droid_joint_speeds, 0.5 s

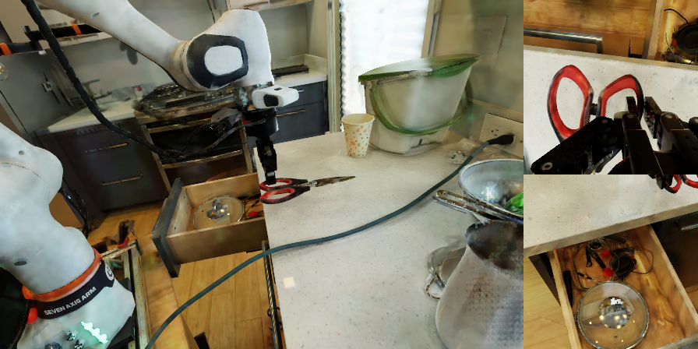R joints -7 -9 6 -141 -7 130 21, 450 -26 62, -5 -11 -99, 30 95 -12, 10. Camera 229 -506 373, 34 80 -49, 87 -46 -16

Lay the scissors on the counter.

[-0.04, 0.18, -0.02, 0.05, -0.08, 0.12, -0.03, 1.00]
